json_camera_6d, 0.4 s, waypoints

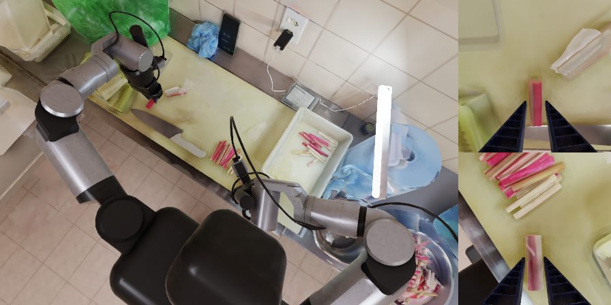R 59 119 930, -15 -6 99, 89 -44 11, 29. L -291 -203 1013, 0 25 97, 87 47 -12, 29. Camera 962, 0 -25 -97
{"right": {"position": [0.059, 0.119, 0.930], "rotation": [-0.423, -0.898, -0.122, 0.894, -0.435, 0.106], "gripper": 0.029}, "left": {"position": [-0.291, -0.203, 1.013], "rotation": [0.490, -0.843, 0.222, 0.872, 0.474, -0.123], "gripper": 0.029}}

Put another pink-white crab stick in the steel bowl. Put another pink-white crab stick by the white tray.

{"right": {"position": [0.060, 0.120, 0.930], "rotation": [-0.422, -0.899, -0.119, 0.894, -0.434, 0.112], "gripper": 0.021}, "left": {"position": [-0.291, -0.203, 1.014], "rotation": [0.480, -0.849, 0.219, 0.877, 0.465, -0.119], "gripper": 0.021}}
